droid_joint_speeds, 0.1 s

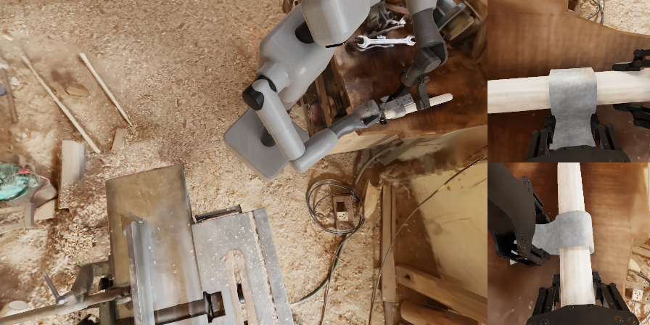R joints 56 7 -78 -89 73 45 -27, 416 219 52, 39 63 -67, 85 -52 0, 40. L joints 61 114 -46 -106 -103 56 6, 413 298 51, 21 -12 -97, -52 -85 0, 49. Camera 223 -562 1079, -15 17 -97, 75 66 0

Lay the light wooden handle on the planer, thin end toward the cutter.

[-0.06, 0.15, 0.03, -0.24, 0.08, 0.09, -0.14, 1.00, -0.01, -0.01, 0.01, 0.13, 0.22, 0.03, -0.25, 0.78]
